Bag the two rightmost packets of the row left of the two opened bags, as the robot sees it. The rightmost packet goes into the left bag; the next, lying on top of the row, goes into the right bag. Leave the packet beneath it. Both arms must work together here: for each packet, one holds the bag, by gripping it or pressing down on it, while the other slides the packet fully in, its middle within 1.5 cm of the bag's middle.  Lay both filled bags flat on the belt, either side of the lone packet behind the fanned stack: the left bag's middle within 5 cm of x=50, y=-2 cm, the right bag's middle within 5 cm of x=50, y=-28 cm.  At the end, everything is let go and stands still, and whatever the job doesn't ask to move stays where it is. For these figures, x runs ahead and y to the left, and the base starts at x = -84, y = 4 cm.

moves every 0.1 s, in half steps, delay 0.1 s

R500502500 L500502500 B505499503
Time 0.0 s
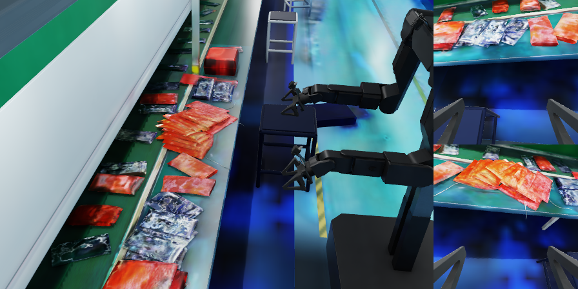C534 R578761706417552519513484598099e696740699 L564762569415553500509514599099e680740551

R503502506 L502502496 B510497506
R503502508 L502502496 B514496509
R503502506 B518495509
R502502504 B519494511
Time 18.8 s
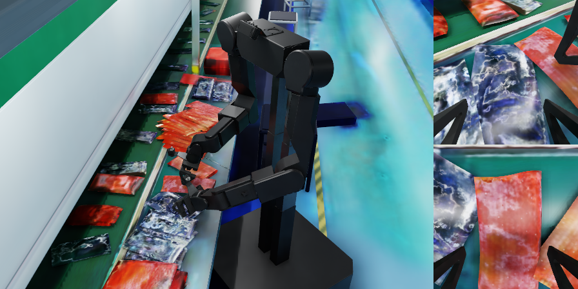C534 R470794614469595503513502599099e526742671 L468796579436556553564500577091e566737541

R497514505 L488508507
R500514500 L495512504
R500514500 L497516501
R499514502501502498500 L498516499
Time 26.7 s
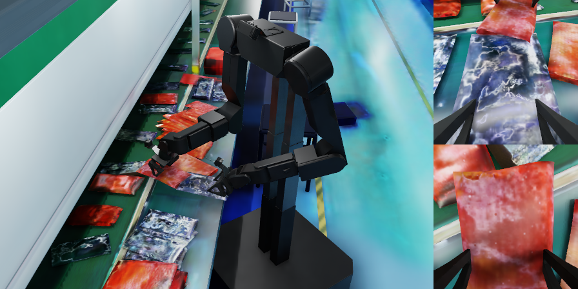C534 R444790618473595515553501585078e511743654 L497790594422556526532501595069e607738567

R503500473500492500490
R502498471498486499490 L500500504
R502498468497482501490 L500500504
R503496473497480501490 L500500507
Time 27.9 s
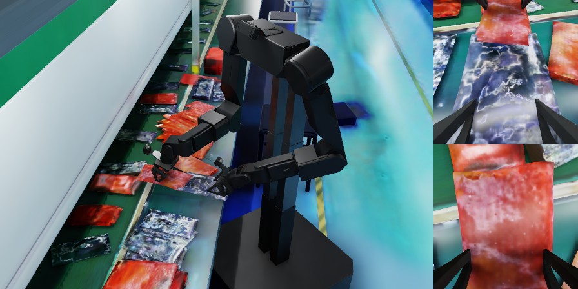C534 R445791611470595511533500594078e508742657 L497789594422556527533501594069e607738567

R507496493
R507496493
R507496493
R506498494
R505500496
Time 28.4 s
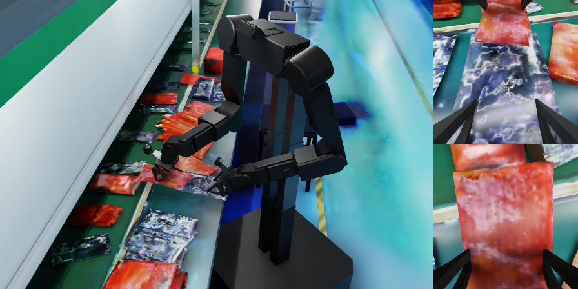C534 R446790611469595510533500594078e508742657 L497789594422556527533501595069e607738567

R502500497
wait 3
L490500501
L479500503
L456500512
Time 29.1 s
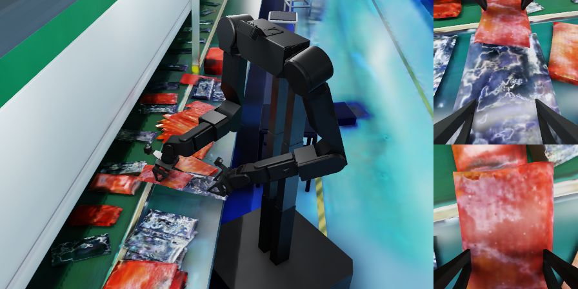C534 R446790610469595509533501594078e509742657 L496789594422556526533501595069e606738568

L440502519
L443502518
L454504516
L462506511
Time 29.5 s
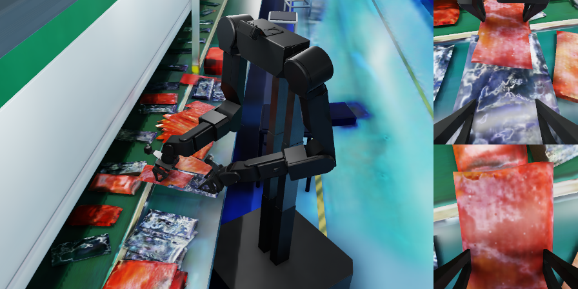C534 R446790610469595509533501594078e509742657 L487789597422556527532501595069e598741570

L461504513
L461504513
L464504512
L480504506500502500517
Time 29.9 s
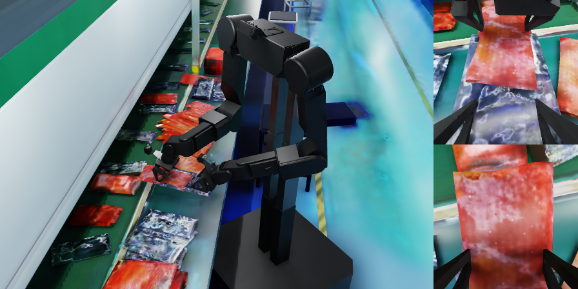C534 R446790610469595509533501595078e509742657 L479789600422556527533500595069e591742572

L492504502500502500517e488502490
L498506499498500499515
L500508488
L501508487
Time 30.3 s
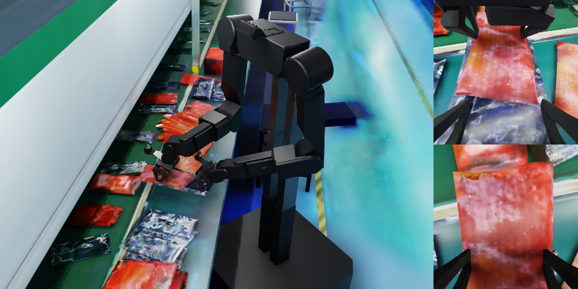C534 R446790610470595509533501595078e509742657 L477788602422555528534500594084e588743572

L501508487
L500508488
L511506486501498503500
L524504482502498508500
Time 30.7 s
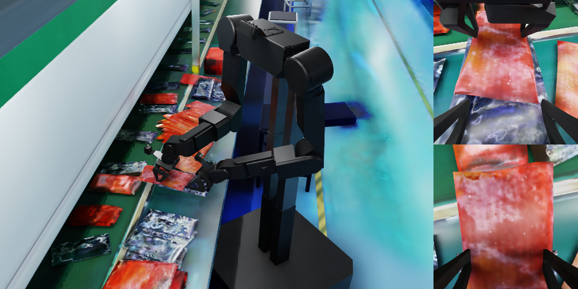C534 R447790610470595509533501595078e509742657 L477788602421555528534500594084e589743571

L554512471502498511500
L577516469504498512500
L566518478
L559510479504498505500
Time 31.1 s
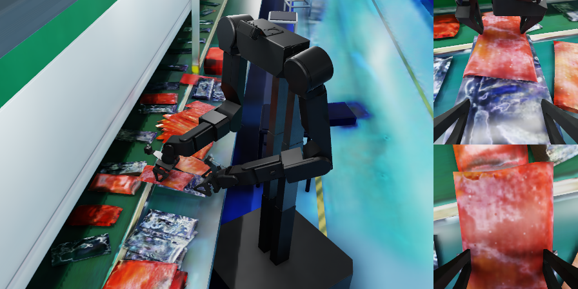C534 R447790610470595509533501595078e509742657 L486790599417547530535501594084e596741567

L557496475508496517500
L552506474503496509500
L553520477500496500500
L535504480501496506500
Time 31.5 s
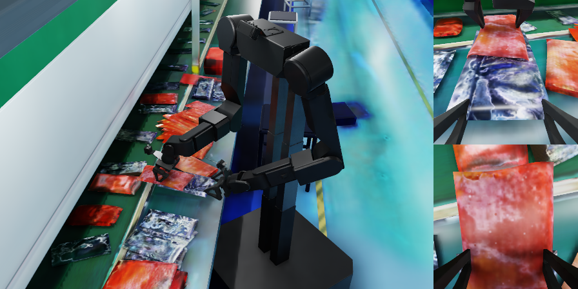C534 R447790610470595509533502595078e509742657 L494790596413538532535500594084e604739564

L527506484502498501466
L522512484499498497466
L510504488498496499481
L508504491
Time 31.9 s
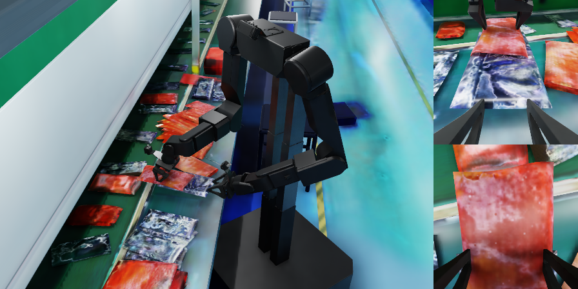C534 R447790610470595509533502595078e509742657 L497790595412536532534500594049e606738563

L510504492
L510504492
L508504495
L505502496
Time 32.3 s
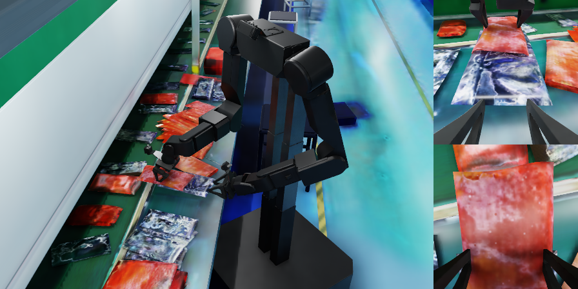C534 R447790610470595509533502595078e509742657 L497790595412536531533500594050e607738564

L487502501
L471502508
L448496514
L428494523
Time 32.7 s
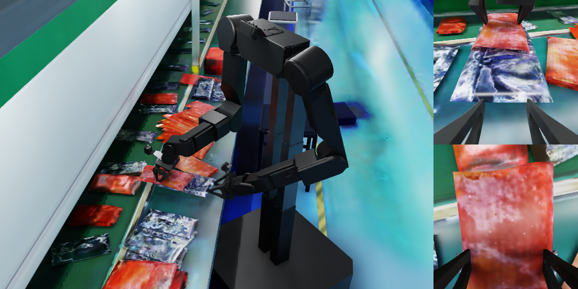C534 R447790610470595509533502595078e509742657 L497792595413538530533500594050e606738564

L418488523501500506494
L425492523501500503494
L454498520
L458496521
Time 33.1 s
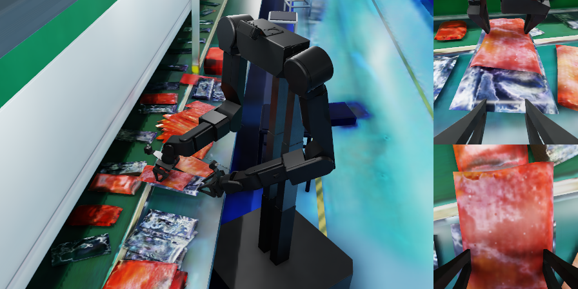C534 R447790610470595509533502595078e509742657 L485791597412537529531500595044e596741568

L459498519
L454494520
L456490520
L471494515
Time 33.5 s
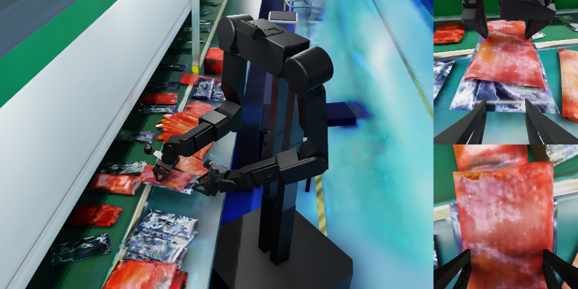C534 R446790610470595509533502595078e509742657 L479791599412538529531500595044e591742569

L475496513
L474496514
L469492515e468504491
L469490515e468504491
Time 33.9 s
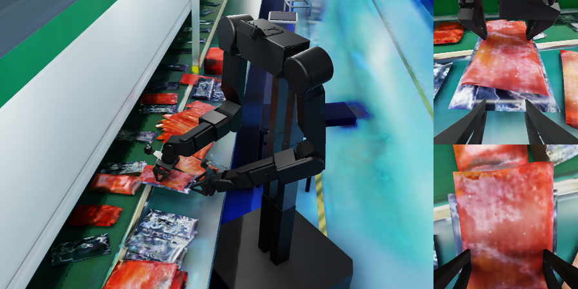C534 R447790610470595509533501595078e509742657 L477792600412538528531500595044e589743569

L471492515
L477496509
L481494511
L484490511
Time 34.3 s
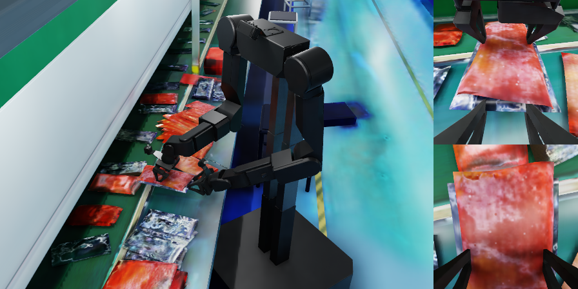C534 R447790610470595509533502595078e509742657 L475792601412538529531500595044e586743568

L485490509
L485490509
L486492507
L488492507
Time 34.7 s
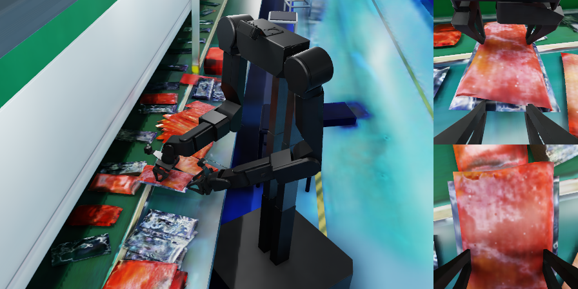C534 R446790610469595509533501594078e509742657 L474792601412538529532500595044e585743568

L490492505
R502500497 L492492502
R502500497 L492492502
R503500495 L493494503
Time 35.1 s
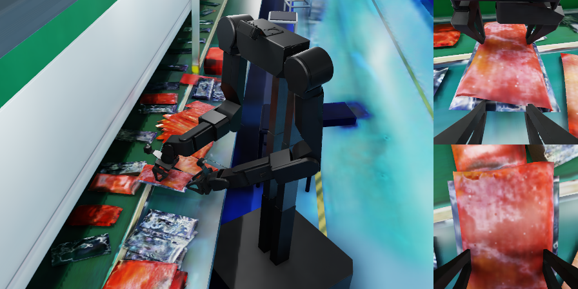C534 R446790611469595509533501594078e508742657 L474792601412538530532500595044e585743568

R505502496 L496496502
R505502496 L498498503
R504502498 L498498503
R505502496 L498498503
R495500508 L511492498
R484496521498496499490 L525484495
R467492543500496500490 L531480470500500500500
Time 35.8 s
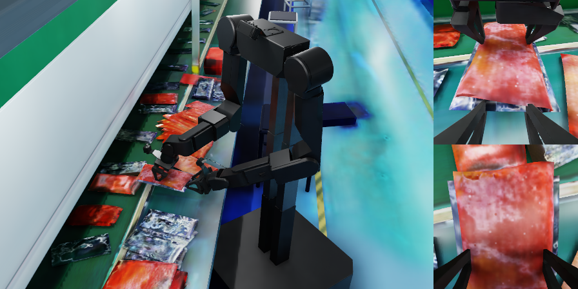C534 R445790611470595509532501595078e508742658 L473791602412538530532500595044e585743568

R454488561502496501490 L535482446498500496500
R453490562504498505490 L532496440496498495500
R447488563503498507490 L523510434494496494513
R448490562 L514522426493496488513
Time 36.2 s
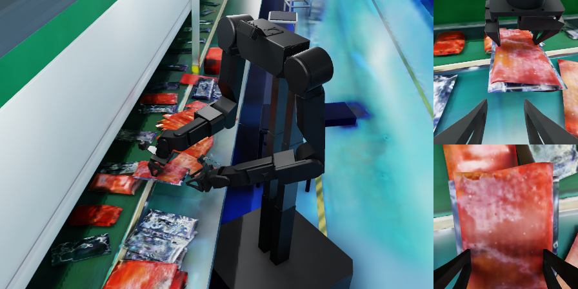C534 R439789618472596507527501596078e503741666 L475785597413538531534500594049e587742564

R441488574501498506490 L508520417492498490507
R452488560501500506490 L504512427492496495500
R456490557501500506490 L506516428493496493511
R454496556501496503490 L511520428495498490511
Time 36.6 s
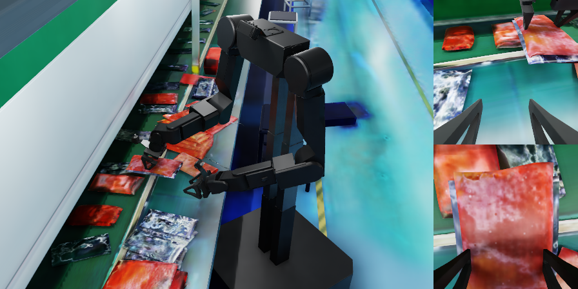C534 R432788627471596506525501597078e499739673 L473786589414541530534501594058e586742559

R443496573 L505522408490496489506
R452496567504502505490 L506518421491494492500
R455500562 L513524432494496491512
R452502560501498503490 L514530430494498487512
